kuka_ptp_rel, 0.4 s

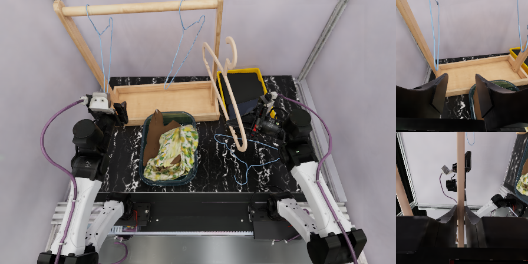R joints 11 50 47 5 -55 91, 200 -101 392, 40 92 2, 4 1 -100, 12. L joints -5 40 48 -5 -2 4, 298 287 373, 100 -7 5, -6 -100 -6, 50. Camera -167 -8 966, 50 2 -86, 1 -100 -2

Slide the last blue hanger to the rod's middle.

R: GRIP(0.0)
L: PTP_REL {A1 -8.45, A2 4.72, A3 1.08, A4 3.49, A5 -2.05, A6 -0.84}
L: GRIP(50.1)
